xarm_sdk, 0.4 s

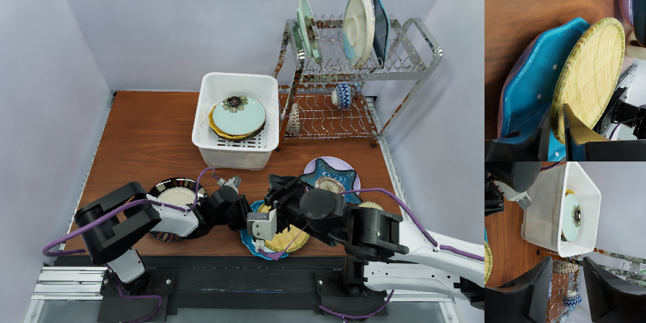R 175 -54 295, 60 68 -41, 48 10 87, 35. L 176 -39 35, 33 -72 -61, 1 -65 76, 13. Camera -114 27 875, 52 -2 -85, 0 -100 2
right.set_servo_cartesian([175.3, -54.3, 295.3, 115.3, -15.6, 131.3])
right.set_gripper_position(343)
left.set_servo_cartesian([176.4, -38.5, 34.7, 128.8, -11.7, 15.4])
left.set_gripper_position(128)

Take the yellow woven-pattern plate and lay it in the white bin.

right.set_servo_cartesian([174.7, -55.9, 298.6, 114.8, -15.8, 131.5])
right.set_gripper_position(349)
left.set_servo_cartesian([176.5, -40.2, 73.0, 118.1, -9.4, 17.5])
left.set_gripper_position(0)
